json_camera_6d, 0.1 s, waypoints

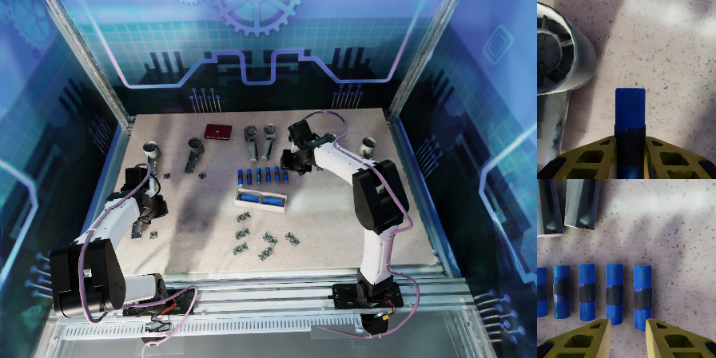R 69 -46 1006, -30 16 94, 95 10 29, 24. L -371 107 930, -12 21 97, 95 -27 17, 17. Camera 901, 0 -54 -84
{"right": {"position": [0.069, -0.046, 1.006], "rotation": [0.053, -0.982, 0.182, 0.951, 0.105, 0.291], "gripper": 0.024}, "left": {"position": [-0.371, 0.107, 0.930], "rotation": [-0.295, -0.941, 0.166, 0.948, -0.267, 0.174], "gripper": 0.017}}

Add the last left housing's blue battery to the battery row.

{"right": {"position": [0.084, -0.017, 0.948], "rotation": [-0.033, -0.995, 0.097, 0.949, 0.000, 0.316], "gripper": 0.027}, "left": {"position": [-0.316, 0.046, 0.917], "rotation": [-0.305, -0.945, 0.115, 0.952, -0.301, 0.047], "gripper": 0.010}}
